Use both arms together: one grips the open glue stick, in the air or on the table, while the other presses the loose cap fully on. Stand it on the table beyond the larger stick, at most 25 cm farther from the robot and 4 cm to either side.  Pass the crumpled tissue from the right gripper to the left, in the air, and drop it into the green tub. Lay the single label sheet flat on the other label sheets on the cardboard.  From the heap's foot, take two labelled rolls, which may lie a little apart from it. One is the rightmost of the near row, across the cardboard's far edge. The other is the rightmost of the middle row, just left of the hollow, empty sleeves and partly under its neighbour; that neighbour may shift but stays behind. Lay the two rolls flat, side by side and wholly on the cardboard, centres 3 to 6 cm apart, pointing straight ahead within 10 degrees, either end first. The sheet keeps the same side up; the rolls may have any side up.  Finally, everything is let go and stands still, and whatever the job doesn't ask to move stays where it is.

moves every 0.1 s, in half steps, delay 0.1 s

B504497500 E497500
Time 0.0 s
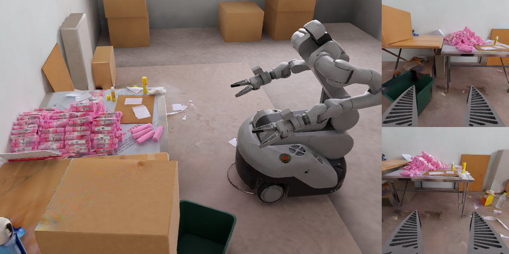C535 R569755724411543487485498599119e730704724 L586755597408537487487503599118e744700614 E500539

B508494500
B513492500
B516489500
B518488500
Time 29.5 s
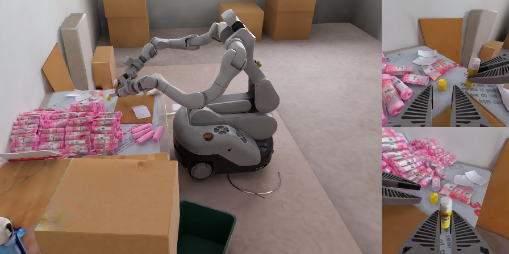C535 R378761743439562451437498577023e507722818 L380759719428548551558502581045e509720633 E500539

hold
hold
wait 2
L496504502
L489508505498498500500
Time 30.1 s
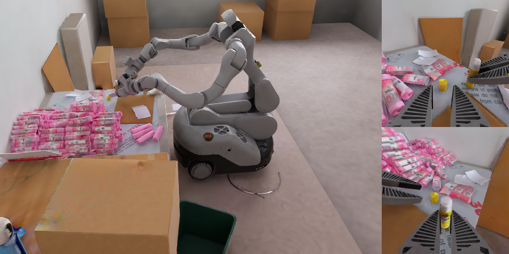C535 R378761743439562451436499577023e507722818 L380759719428548550558503581045e508720634 E500539

L481516512
L474522519
L470524521
L471522525
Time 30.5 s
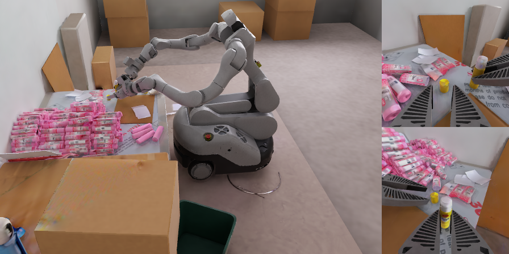C535 R378761743439562451436499577023e507722818 L375763721427549549557504582045e506719637 E500539

L475516521
L480512518
L487508513
L491504511
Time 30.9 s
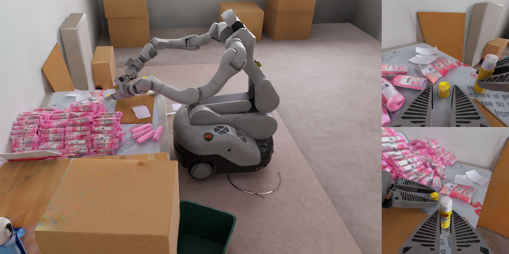C535 R378761743439562451436499577023e507722818 L371767725427548549557503582045e502717642 E500539

L497500508500502498460
L500498504500502498460
L502500500500500498473
L504504500500500498475
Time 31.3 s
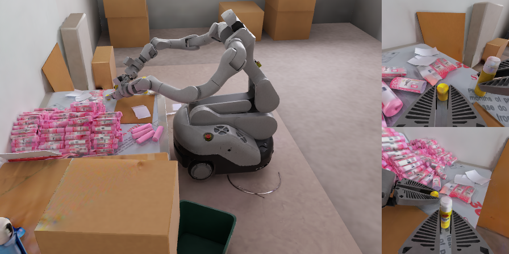C535 R378761743439562451436499577023e507722818 L369767726428549549558503582025e501716643 E500539

L504504502500500500475
L502502502500500500475
L502490502
L502478502
L504452504
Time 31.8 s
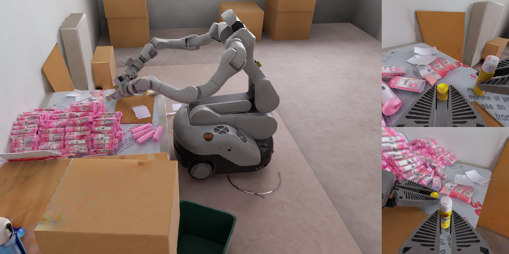C535 R378761743439562451436499577023e507722818 L370767726428549549558503581025e501716643 E500539

L505432509
L508420515
L512418519
L521420532
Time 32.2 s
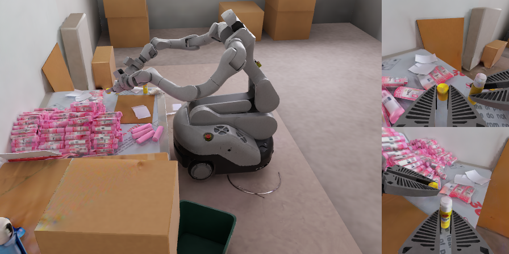C535 R378761743439562451436499577023e507722818 L371754728428549549558504582025e500714643 E500539

L526426541
L529444548
L525462543
L522476537
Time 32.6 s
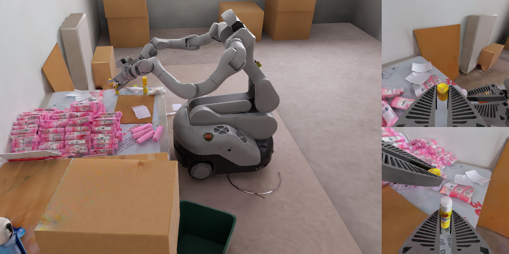C535 R378761743439562451436499577023e507722818 L376742735428549549557504582025e498713646 E500539

L519488530
L517494528
L513498524
L512498519
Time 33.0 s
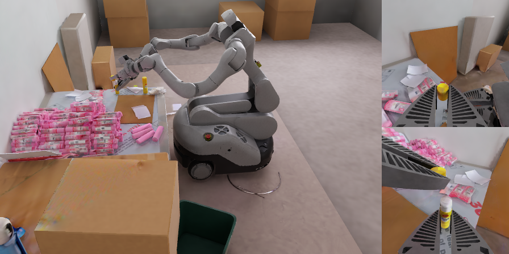C535 R378761743439562451436499577023e507722818 L379739741427549549558504582025e498714649 E500539

L510500517
L509500513
L509500511
L509500513
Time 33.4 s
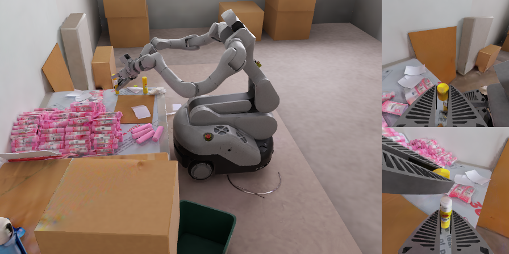C535 R378761743439562451436499577023e507722818 L380739743427549549557504582025e498715650 E500539

L511500513
L511502513e496494496
L507502509e497492492
L496496498
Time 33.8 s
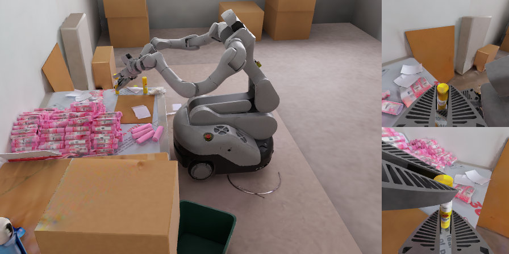C535 R378761743439562451436499577023e507722818 L382739745428549549558503581025e498715651 E500539

L496496498
hold
hold
L498504500
L494510499
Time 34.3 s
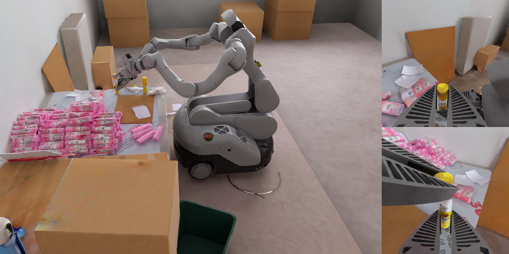C535 R378761743439562451436499577023e507722818 L381739745428549549558503582025e498714650 E500539

L496516500
L498518500
L500520500
L500524498
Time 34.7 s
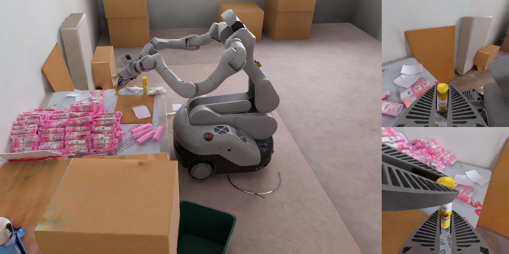C535 R378761743439562451436499577023e507722818 L381741745428549549558503581025e498715650 E500539

L500524498
L500526496
L502528498e503500490
L502528498e503500492
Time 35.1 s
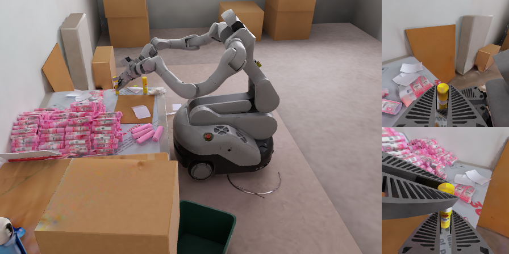C535 R378761742439562451436499577023e507722818 L380745745427548549558503582025e499716650 E500539

L502524498
L502522498
L502522498
L502524498
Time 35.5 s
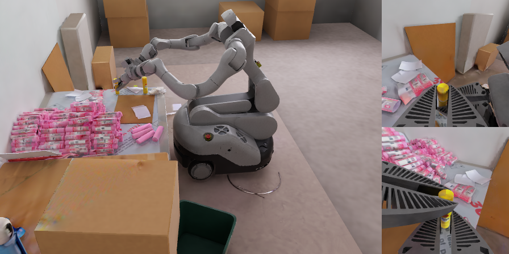C535 R378761742439562451436499577023e507722818 L380748745427548549558503582025e499716649 E500539

L502526498
L502526498
L504520496
L504518496
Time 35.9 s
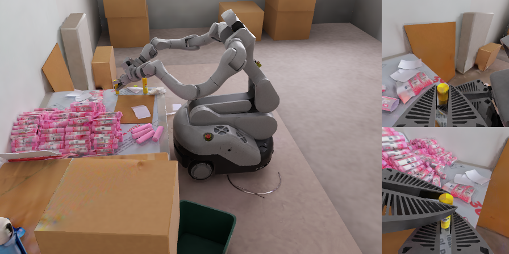C535 R378761743439562451437499577023e507722818 L380750745427548549558503582025e500717649 E500539

L504522496
L504524496
L500500500500500500490
hold
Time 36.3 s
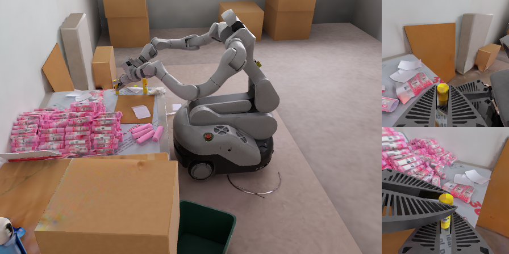C535 R378761743439562451437498577023e507722818 L380750746427547550558503582025e500717649 E500539

hold
L500504498
L500504498500500500525
L500504498500500500525
L500502500500500500523
L500500500500500500505
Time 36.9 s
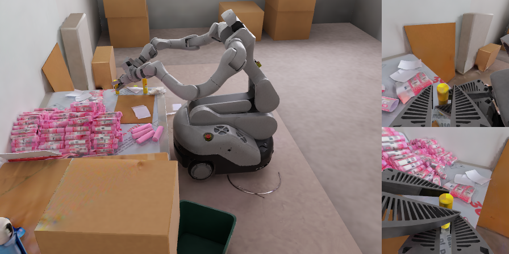C535 R378761743439562451436499577023e507722818 L380751745427547550558503582046e500717649 E500539

hold
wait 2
R500500500500498500528 L508496497
R500500500500498500528 L515490492
R498500504502500500525 L531476479
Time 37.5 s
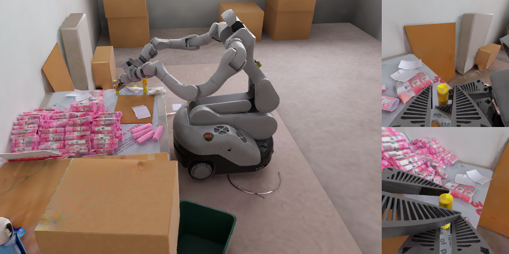C535 R379761742440562450436499577046e507722818 L381750745427547550558503581048e501718647 E500539

R498500504 L542468470
R507496509 L550466465
R517490514 L555468462502500498500
R515494510 L533482476
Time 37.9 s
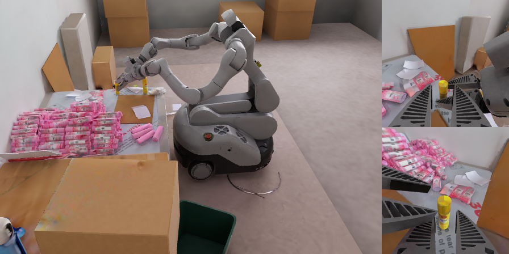C535 R379759743439562451436498577049e507721819 L389743739427547550558502582048e505721643 E500539

R530490519 L535490478506498497506
R545472531 L546486471510498497506
R535486526 L535494478506500499500e526510467
R541494525 L535500478508498497506e526508465
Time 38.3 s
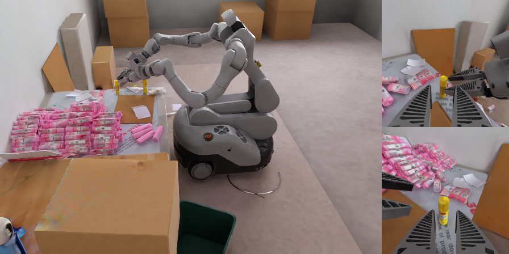C535 R383754747439562451436498577049e511719824 L396740734428546552557497582052e511726639 E500539

R551478528498500500500 L536488466513496495506
R543486527 L529492473510498497500
R550498524498500500500 L539500478509498495507
R558482525496502504500 L548492471515498496506
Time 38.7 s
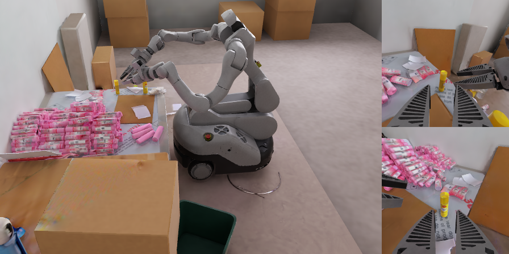C535 R391748753437560450437498577049e519716831 L404739728428544554556489582059e518728633 E500539

R548500518e554500524 L536496480510500497500e534502464
R557512514498502502500e562508517 L538502480509500495507e535496456
R564496519493502505500 L538490462513496495507
R555516508 L527492473508496499500
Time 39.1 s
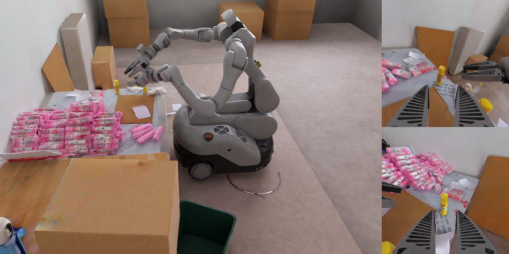C535 R399740758432553450439496579049e531715836 L412737723430542557554480581066e526730627 E500539

R562526507496500498500 L534498480510498497506
R563490515493502505500 L546488471515498496506e553498458
R553510508e563524495 L534494480510498497500e539486456
R560522507494502497500e564528489 L530498469508496497506
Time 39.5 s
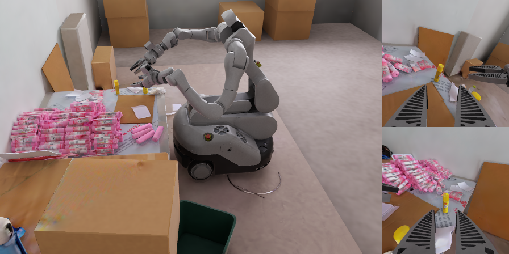C535 R408739760430550449440496580049e543716838 L418736719430539560553473580071e534732623 E500539

R563496515494504503500 L544492467513496495506
R579512509 L554492464517496494508
R580522501496504498500 L558494466517498492506e576494466
R579524497498504498506 L558494466517498492509e578488465
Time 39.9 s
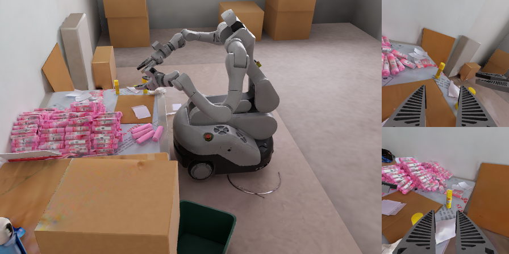C535 R419738763428547449441497581049e557721836 L427734712430536562550463578078e546732617 E500539

R579526499498504498506 L555496462515498494507
R577526499498506498506 L558496466517498494509
R577522497498506500500 L560496468517498494506
R573520494498504498506 L560496470517498492508
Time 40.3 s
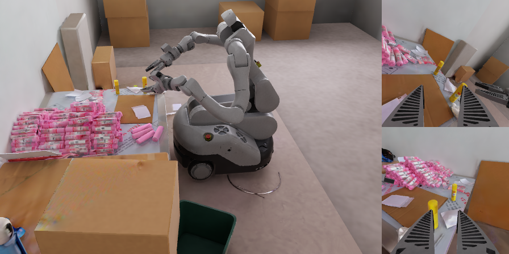C535 R435741762425546452445497583057e576722831 L438732703430531564547452574088e563730613 E500539

R574522490498504496505 L560496468517498492506
R567528481501504494511 L558494468517498492509
R561534477503504494509 L560496470519498492507
R556538470503502492513 L557496472517498492509e580482505
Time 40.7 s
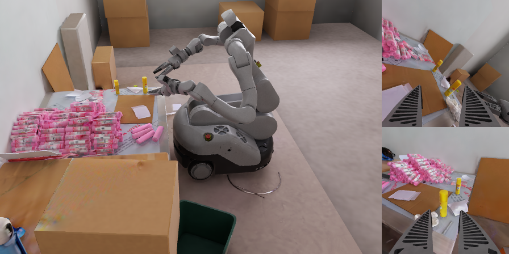C535 R446745760425548454447498584067e589720827 L448730696430527566543442569096e577729613 E500539

R548534471503502492509 L553498476515498494506e570480502
R535526478503502494505 L538498482511498495500
R530524483503500494509 L530498487509500495506
R528522487503500494509 L523492489508500497506
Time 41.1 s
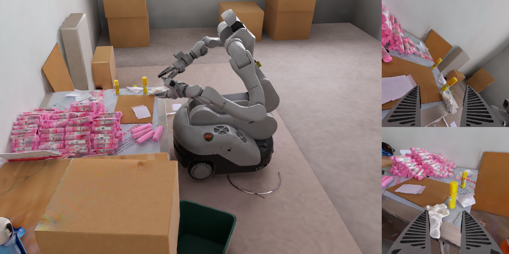C535 R454750754426551456448498585078e595718825 L457730691430524567540435564103e589727614 E500539

R523520489503500494505 L521496488508500499500
R519518488 L519498490506500499500
R517514490e505484509 L513502489504498496500e520486498
R513510493e503482512 L509500493e515486494
